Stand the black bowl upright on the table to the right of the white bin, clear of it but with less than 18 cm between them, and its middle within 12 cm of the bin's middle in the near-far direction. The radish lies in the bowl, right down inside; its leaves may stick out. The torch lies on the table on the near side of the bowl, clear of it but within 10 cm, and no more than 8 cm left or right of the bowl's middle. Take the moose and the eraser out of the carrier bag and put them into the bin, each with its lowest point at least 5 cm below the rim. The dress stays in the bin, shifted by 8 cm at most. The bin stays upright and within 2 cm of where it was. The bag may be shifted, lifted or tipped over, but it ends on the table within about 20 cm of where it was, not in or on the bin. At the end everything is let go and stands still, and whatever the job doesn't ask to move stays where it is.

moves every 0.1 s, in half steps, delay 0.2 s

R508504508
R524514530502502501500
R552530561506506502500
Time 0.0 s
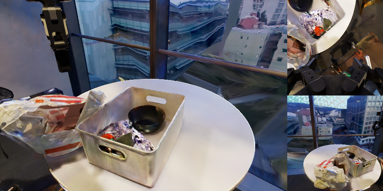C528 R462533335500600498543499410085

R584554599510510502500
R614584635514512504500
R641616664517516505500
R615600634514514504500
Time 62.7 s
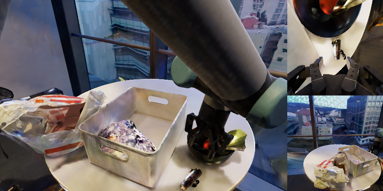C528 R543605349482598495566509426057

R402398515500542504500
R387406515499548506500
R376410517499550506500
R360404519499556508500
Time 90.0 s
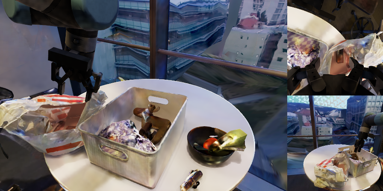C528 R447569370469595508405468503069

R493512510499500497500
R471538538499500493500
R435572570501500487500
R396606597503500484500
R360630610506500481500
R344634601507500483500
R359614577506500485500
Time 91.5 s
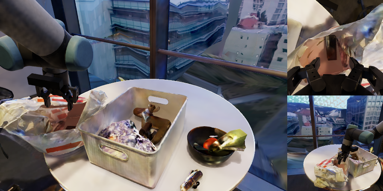C528 R422591390479597512402479501069

R502502496
hold
hold
hold
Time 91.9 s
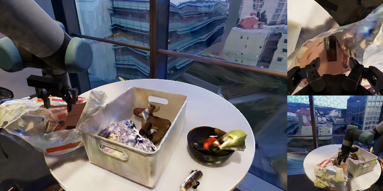C528 R422592389480597511402479502069

hold
R501516507
R500562522
R493626536
R486690542
R479732539501498498500
R474740526
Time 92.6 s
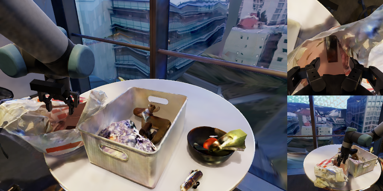C528 R422599391480597511402479502069

R473704512
R479644504
R486588498
R490546498
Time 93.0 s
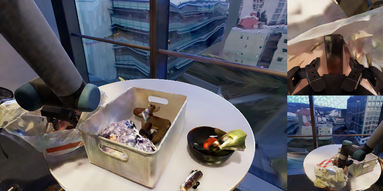C528 R420625395480597511402480501069

R494524499
R496512500
R496506500
R497504501
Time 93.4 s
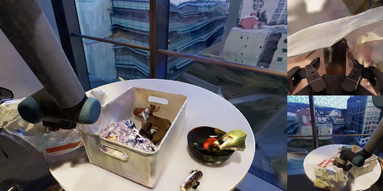C528 R418633395480597511402480501069

hold
hold
hold
hold
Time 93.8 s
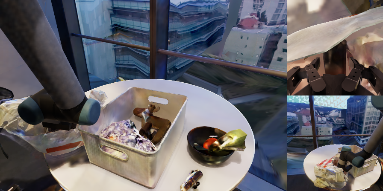C528 R418634395480597511402480501069

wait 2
R500498500502500501460
R500498500502500501460
R500498500502500501460
hold
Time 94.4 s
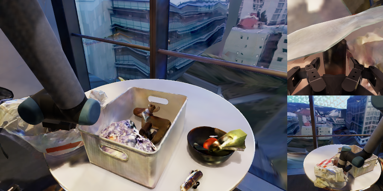C528 R418634395480597511402480501069

R501498498500500500460
R501498498500500500460
R501498498500500500460
R501498498500500500460
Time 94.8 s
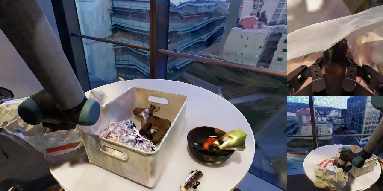C528 R418634395480597512402480501051

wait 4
R503492508504492495490
R505484513508482491490
R507476518511472485490
R510470524514466482490
R509466525517462481490
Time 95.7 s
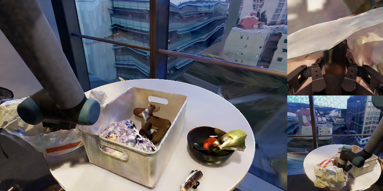C528 R418633395481597512402481498051

R510462528517460481490
R510462528517460481490
R510460528517460481490
R509460530517460481490
